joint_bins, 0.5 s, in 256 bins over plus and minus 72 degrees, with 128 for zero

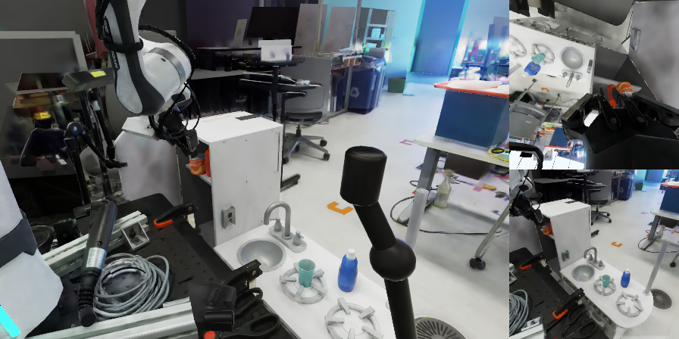R joints 3 23 31 -136 -93 161 97, 431 332 352, 43 10 -90, -33 94 -6, 25. Camera 126 -460 677, 51 75 -42, 83 -56 0

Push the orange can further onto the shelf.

129 157 135 144 58 108 172 74
